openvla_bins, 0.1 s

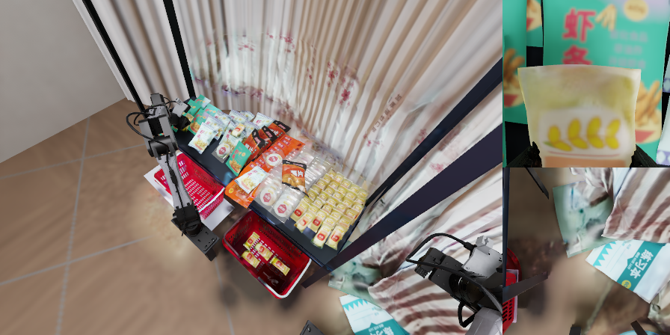R 452 256 507, 29 24 93, 75 54 -37, 94. L -346 -245 1142, 35 -8 93, 81 53 -26, 38. Camera 867, 0 -59 -81

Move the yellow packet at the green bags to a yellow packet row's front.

128 128 128 128 128 128 255 128 129 128 128 128 128 97
